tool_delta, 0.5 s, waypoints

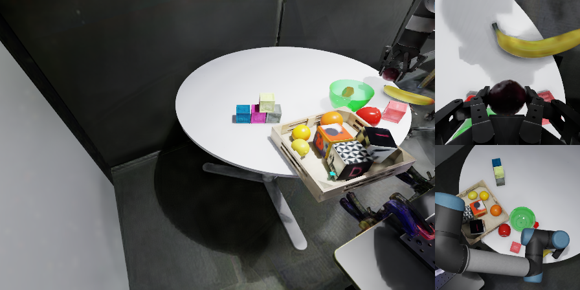R 637 444 762, -15 98 -10, 56 0 -83, 51. Camera 548, -6 71 70, 100 8 0

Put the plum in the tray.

R497500484500500500460
